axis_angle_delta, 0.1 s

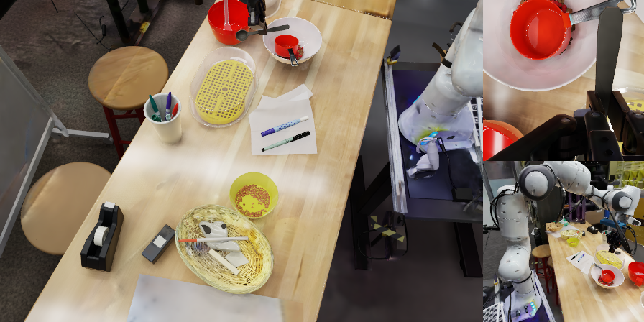R 508 -114 164, -27 -2 -96, 4 100 -3, 12. Camera 521 647 872, 2 -45 -89, -100 -7 1

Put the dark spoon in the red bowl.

position: 2.3 -3.0 1.3; rotation: 0.34 0.82 0.46 4.4; gripper: 0.0
